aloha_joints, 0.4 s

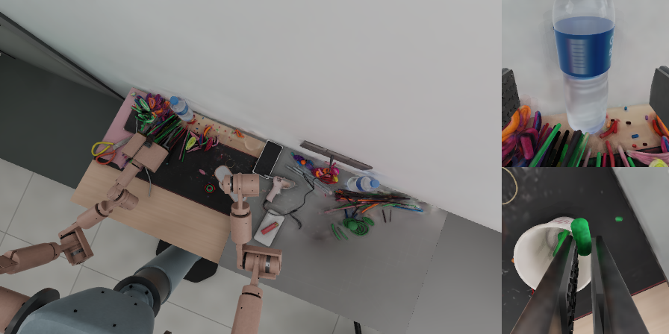R joints -37 94 71 -64 14 115 54, 515 -191 96, -1 0 -100, -56 -83 0, 7. L joints -95 -101 129 -90 54 36 -49, 651 150 134, 95 -20 -24, -21 -98 -1, 81. Camera 534 -262 1249, 7 3 -100, 33 -94 0
[-1.656, -1.757, 2.255, -1.564, 0.941, 0.636, -0.861, 0.99, -0.649, 1.634, 1.246, -1.119, 0.247, 2.015, 0.948, 0.08]

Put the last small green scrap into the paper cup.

[-1.656, -1.757, 2.255, -1.564, 0.941, 0.636, -0.861, 1.00, -0.673, 1.684, 1.195, -1.034, 0.243, 1.904, 0.876, 0.03]
